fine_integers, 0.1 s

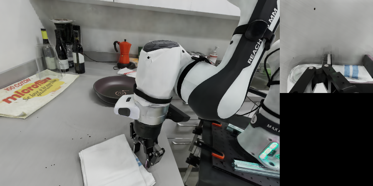R 369 260 433, 2 0 -100, -87 50 -1, 59. Camera 281 536 805, 35 -82 -45, -90 -43 9
36850,26014,43258,-15655,27091,-142,5881

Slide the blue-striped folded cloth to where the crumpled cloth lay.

37313,26770,43352,-15450,27315,-42,5813
